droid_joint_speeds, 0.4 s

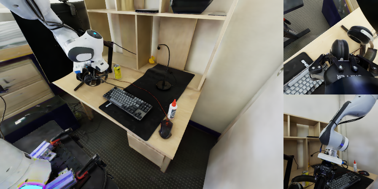R joints -6 16 26 -132 35 149 24, 492 249 126, -3 43 -90, 59 73 33, 55. Camera 161 -418 555, 62 45 -65, 58 -81 -1

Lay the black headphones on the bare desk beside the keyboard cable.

[0.00, 0.19, 0.01, 0.02, 0.02, 0.16, -0.08, 0.83]
